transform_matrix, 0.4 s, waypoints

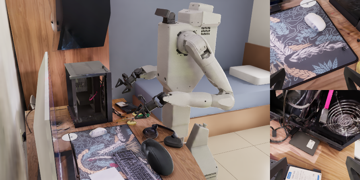R 390 -244 151, 84 16 -52, 34 -90 28, 89. L 421 219 133, 80 -25 -55, -36 -93 -10, 89. Camera 976 1695 883, -33 -88 -34, -94 35 0
right matrix: 0.418 0.341 0.842 0.390 0.416 -0.896 0.157 -0.244 0.808 0.285 -0.516 0.151; gripper: 0.089
left matrix: 0.486 -0.360 0.796 0.421 -0.277 -0.928 -0.251 0.219 0.829 -0.099 -0.551 0.133; gripper: 0.089

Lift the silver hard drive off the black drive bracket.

right matrix: 0.460 0.713 0.529 0.364 0.629 -0.682 0.373 -0.244 0.627 0.161 -0.762 0.130
left matrix: 0.463 -0.709 0.531 0.402 -0.556 -0.699 -0.449 0.178 0.690 -0.087 -0.718 0.145
